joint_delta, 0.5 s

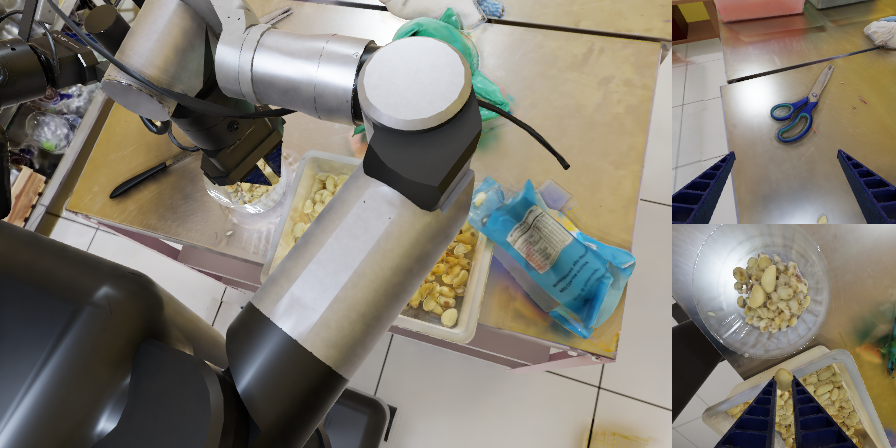R joints -91 -38 69 -109 -88 93 -63, 291 -37 112, 0 0 -100, 91 -42 0, 16. L joints -3 28 23 -126 48 73 101, 440 311 126, 79 -23 -57, -27 -96 3, 103. Camera 89 -343 743, 24 27 -93, 34 -92 -19

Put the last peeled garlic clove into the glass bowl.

R506627583625564433453484
